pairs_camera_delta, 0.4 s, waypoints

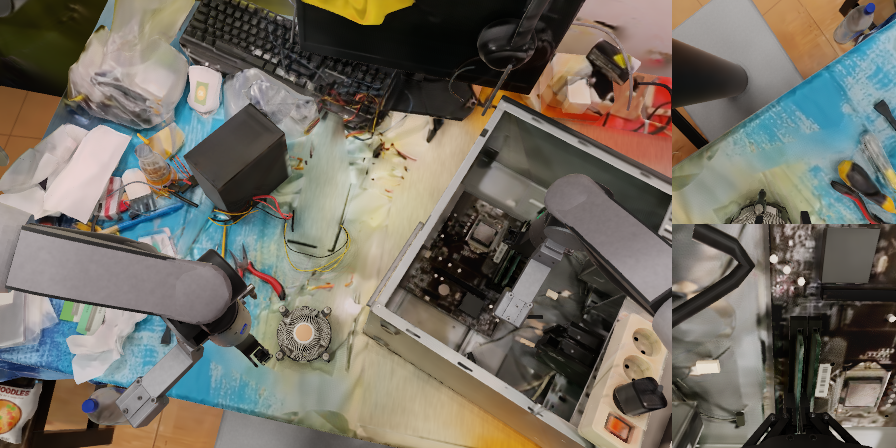R 324 51 880, 9 22 97, -85 -49 19, 3. L -128 183 760, 5 40 92, -71 -63 31, 35. Camera 883, 0 -36 -93

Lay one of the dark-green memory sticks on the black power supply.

R: position x=-43 y=-95 z=-89 rotation rx=+7.3 ry=-6.5 rz=+7.6 grip=-3 | L: rotation rx=+0.0 ry=+0.0 rz=-0.1 grip=+1
